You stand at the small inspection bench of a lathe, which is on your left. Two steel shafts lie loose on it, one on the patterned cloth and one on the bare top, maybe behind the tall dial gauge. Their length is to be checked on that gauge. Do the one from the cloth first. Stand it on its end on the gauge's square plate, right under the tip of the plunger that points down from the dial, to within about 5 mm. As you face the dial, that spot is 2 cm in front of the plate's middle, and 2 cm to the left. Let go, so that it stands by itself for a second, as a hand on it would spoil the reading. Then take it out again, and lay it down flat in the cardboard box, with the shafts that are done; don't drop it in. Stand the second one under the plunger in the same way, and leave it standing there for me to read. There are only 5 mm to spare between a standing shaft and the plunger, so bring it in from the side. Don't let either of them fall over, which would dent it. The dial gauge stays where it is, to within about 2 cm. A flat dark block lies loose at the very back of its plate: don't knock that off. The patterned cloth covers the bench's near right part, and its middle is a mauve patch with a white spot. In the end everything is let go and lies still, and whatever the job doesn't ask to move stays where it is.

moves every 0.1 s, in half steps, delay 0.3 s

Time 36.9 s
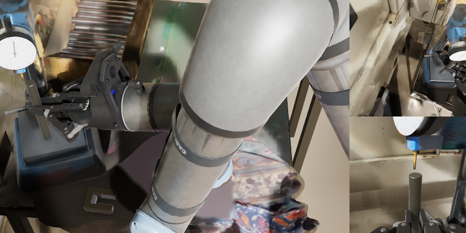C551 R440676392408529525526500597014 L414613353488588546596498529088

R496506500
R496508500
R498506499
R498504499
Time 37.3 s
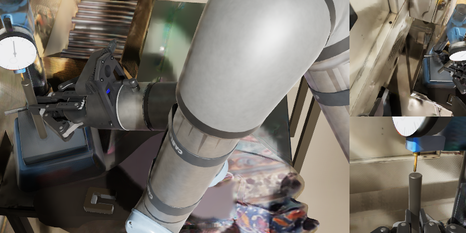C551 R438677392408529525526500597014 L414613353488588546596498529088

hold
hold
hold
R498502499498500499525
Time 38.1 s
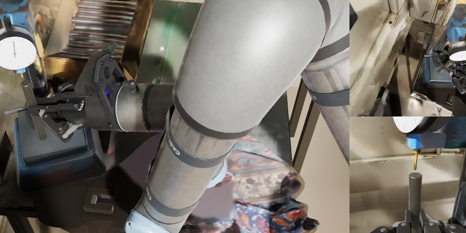C551 R438677392408529525526500596014 L414613353488588546596498529088

hold
hold
hold
hold
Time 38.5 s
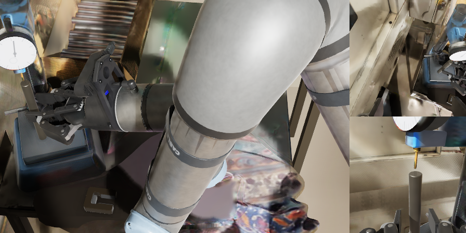C551 R438678392408530525526500596039 L414613353488588546596498529088

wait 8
R500502500500500500461
R500502500500500500461
R500502500500500500461
hold
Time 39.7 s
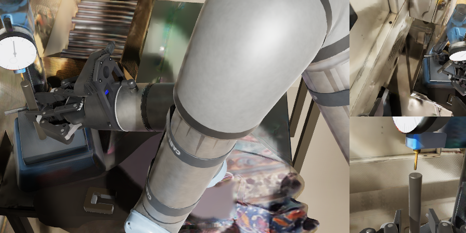C551 R438677392408530525526500596039 L414613353488588546596498529088

R500502500500500500473
R500502500500500500486
R500502500500500500486
R500502500500500500486
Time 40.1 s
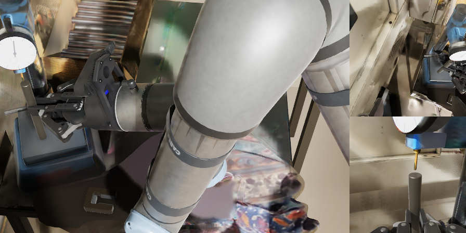C551 R438677392408530525526500596014 L414613353488588546596498529088

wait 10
R500498500
R500496500
R511496497
R521496495
R536494492
R550490491498502499490
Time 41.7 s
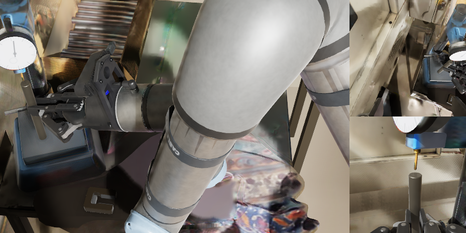C551 R438677392408529525526500596014 L414613353488588546596498529088

R577472506484514496490
R597454519473524492490
R606442549455540487490
R607438575440550481490
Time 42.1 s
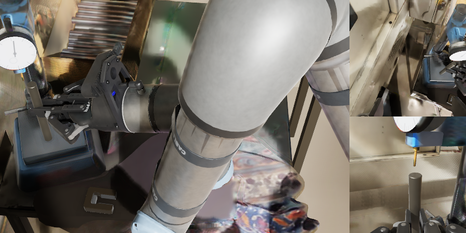C551 R443677391408530525527501596014 L414613353488588546596498529088

R595442598430558478490
R583448611422562476490
R572450622420566475490
R566450625419566474490
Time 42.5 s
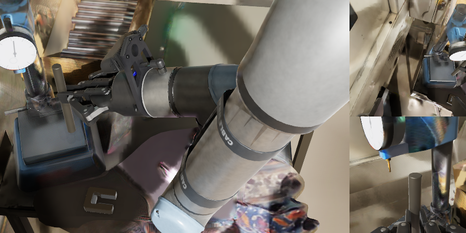C551 R453671397414540532540514591014 L414613353488588546596498529088

R558454628419568474490
R552458626419570474490
R541464625419572474490
R535470624420572475490
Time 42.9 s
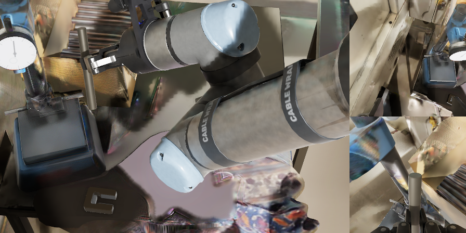C551 R462667411429560536564535568014 L414613353488588546596498529088

R523476620422574476490
R514486620422576476490
R505494617422578476490
R496500616424578477490
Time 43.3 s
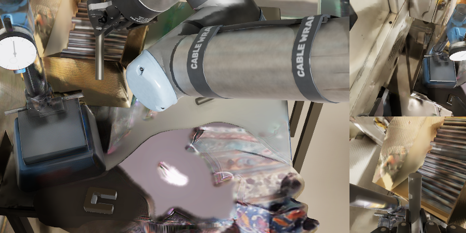C551 R466663426447579530584544532014 L414613353488588546596498529088

R488508614425580475490
R480512612427580476490
R472520610429582475490
R467524610429582475490
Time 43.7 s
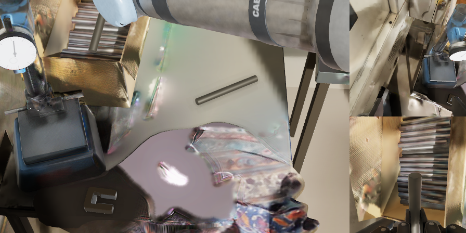C551 R467663440463592516592539490014 L414613353488588546596498529088

R465542606431580476490
R465558602433578477490
R471590582446564482490
R476618564459550484490
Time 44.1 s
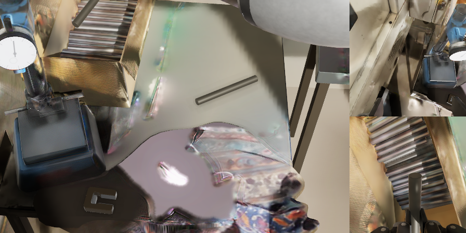C551 R463665454476597497584520450014 L414613353488588546596498529088

R486638542472534489490
R491650525483520493490
R497642514490512497490
R498632508496506498490
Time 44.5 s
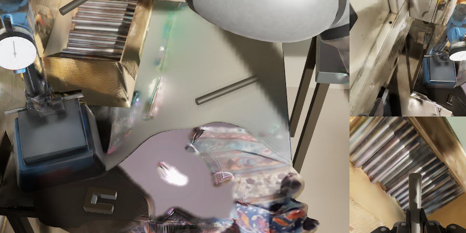C551 R459675464481596480568498427014 L414613353488588546596498529088

R501606503
R502580501
R503550499
R503530499
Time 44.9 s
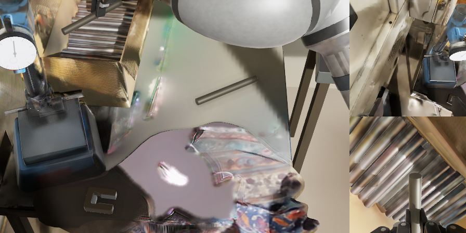C551 R458694467481595476563493422014 L414613353488588546596498529088

R502514501
R500506500
hold
hold
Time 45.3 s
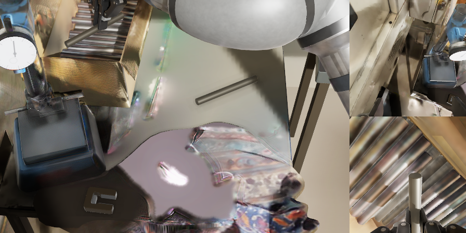C551 R458700467482595476563493422014 L414613353488588546596498529088

hold
hold
R500500500500500500517
R500500500500500500517
R500498500500500500517
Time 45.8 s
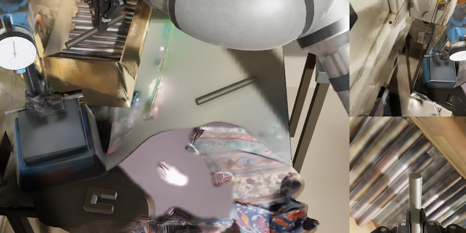C551 R458701467482595476562493422014 L414613353488588546596498529088

R500498500500500500517
R500498500500500500513
hold
hold
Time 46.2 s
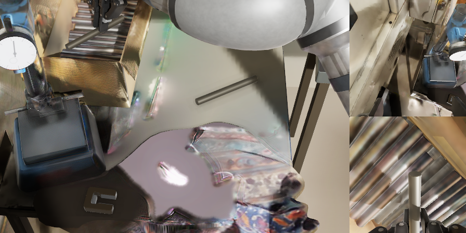C551 R458701467482595476562493422025 L414613353488588546596498529088

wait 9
R500488500
R501478498
R500444496
R501414494
R507372488
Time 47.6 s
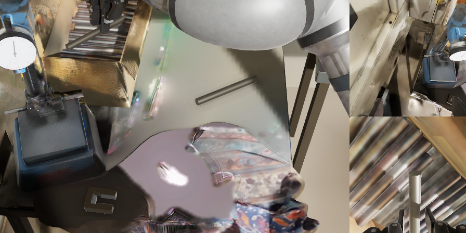C551 R458700467482595476562493422031 L414613353488588546596498529088

R512340482
R549340465502504501500
R587352450503508504500
R628390433503512504500
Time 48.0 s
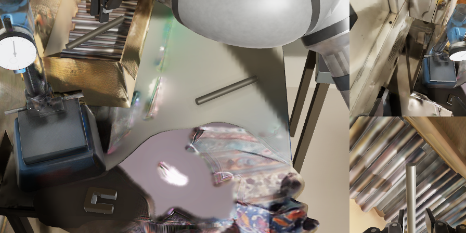C551 R459688466482595476562493422031 L414613353488588546596498529088

R661430422504514502500
R679472415504516502500
R688506411504516502500
R688542411504516502500
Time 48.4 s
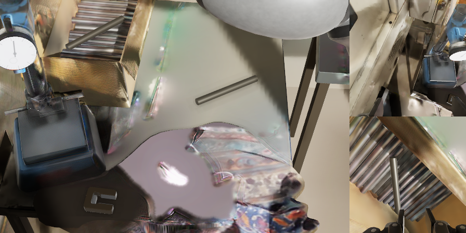C551 R470671460480595478560494420031 L414613353488588546596498529088

R685568412505516503500
R679594415505514503500
R672610419504514502500
R658622425504512502500
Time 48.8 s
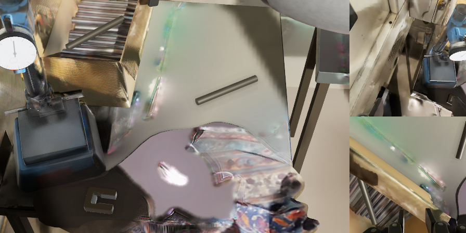C551 R489671451478596481555496417031 L414613353488588546596498529088

R646626429504512502500
R624616440502510501500
R606606449502508501500
R579582459502506501500
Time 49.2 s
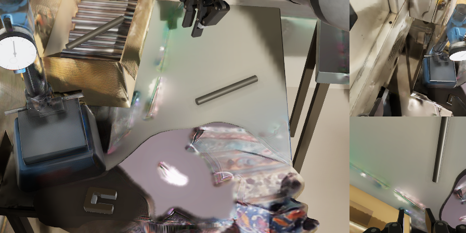C551 R510683442476596484550498413031 L414613353488588546596498529088

R558562470
R538542480
R523526487
R514514492
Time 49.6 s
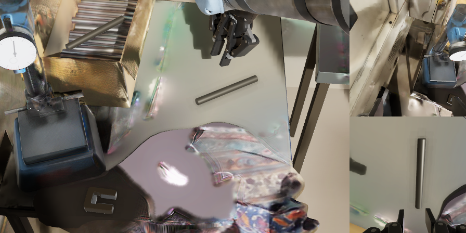C551 R524697435474596486547500412031 L414613353488588546596498529088

R507508495
R505506496
R502504496
hold
